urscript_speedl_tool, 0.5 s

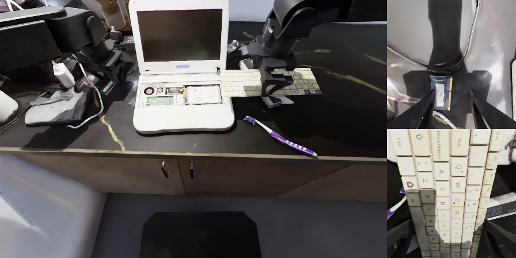R 175 324 338, -1 100 4, -5 -4 100, 90. L -254 386 402, 0 100 0, 96 -1 -29, 48. Base. Camera 407, -1 86 50, 100 1 0

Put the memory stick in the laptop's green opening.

speedl(in_tool([0.000, 0.000, 0.000, 0.00, 0.00, 0.00]), a=5) # right
rq_move(129) # right
speedl(in_tool([0.010, -0.011, -0.006, 0.01, 0.04, -0.02]), a=5) # left
rq_move(133) # left
set_base([0.000, 0.000, 0.000])
